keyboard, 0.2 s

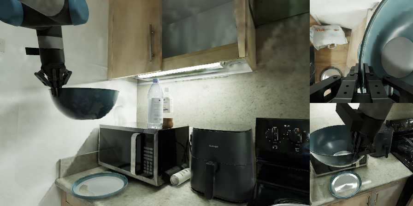R -372 -69 615, -4 94 33, 45 -28 85, 6. Camera 368, 0 -5 100, 100 -1 0

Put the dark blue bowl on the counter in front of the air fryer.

> d11 f7 s3 e3 x6
